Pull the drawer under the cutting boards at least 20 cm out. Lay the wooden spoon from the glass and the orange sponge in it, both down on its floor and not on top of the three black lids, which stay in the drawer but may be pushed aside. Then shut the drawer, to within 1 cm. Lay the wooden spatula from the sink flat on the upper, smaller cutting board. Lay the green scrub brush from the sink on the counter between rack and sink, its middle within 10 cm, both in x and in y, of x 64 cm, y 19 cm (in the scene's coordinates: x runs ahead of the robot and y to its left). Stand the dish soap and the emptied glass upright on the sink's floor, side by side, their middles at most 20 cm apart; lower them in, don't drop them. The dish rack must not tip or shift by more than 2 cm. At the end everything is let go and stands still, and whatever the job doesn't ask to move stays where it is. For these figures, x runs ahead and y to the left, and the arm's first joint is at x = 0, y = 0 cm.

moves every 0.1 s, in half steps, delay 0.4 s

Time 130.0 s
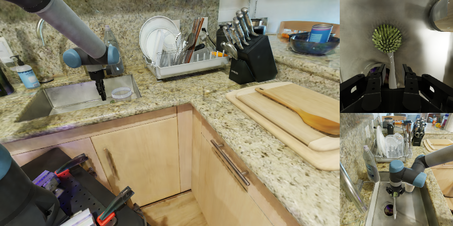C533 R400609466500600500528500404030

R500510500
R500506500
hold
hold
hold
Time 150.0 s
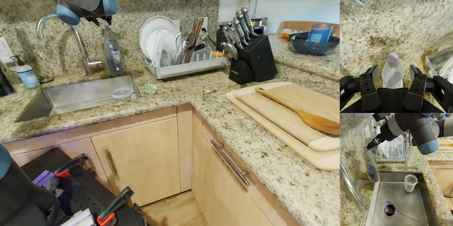C533 R413518505503562578600501495055

R501504504
R501504503
hold
hold
hold
hold
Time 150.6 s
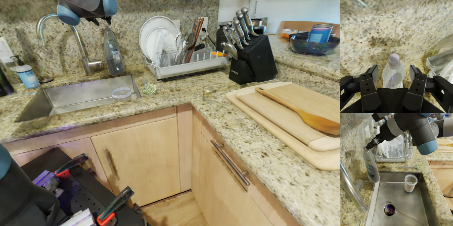C533 R412518506503562579600500496055

hold
R500506506
R500512515
R501518523
R501522530
R502526534
R501528536
R501528536
R499526535
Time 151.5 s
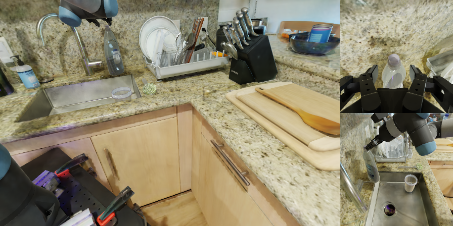C533 R412519508503562579600500496055

R501524532
R499522529
R500516521500500500460
R500510515500500500460
R500506508500500500460
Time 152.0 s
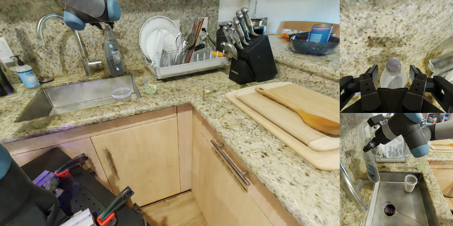C533 R413523513503562579600500496055

R499502504
R499500502500500500460
R499500502500500500469
R500500500500500500472
R500500500500500500472
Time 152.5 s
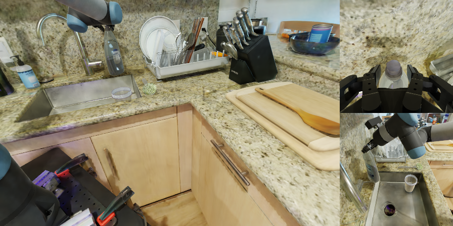C533 R413526516503562579600500496039

R500492500500500500472
R500484500
R501474498
R501466496
R502458494
R503452490
